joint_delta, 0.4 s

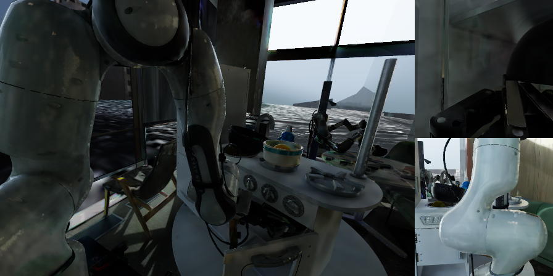R joints -48 15 19 -143 -133 123 159, 448 -381 291, 35 -87 -34, 93 37 1, 3. Camera -79 -352 687, 86 46 -24, 48 -88 4

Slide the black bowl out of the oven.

R496469510458510496497497
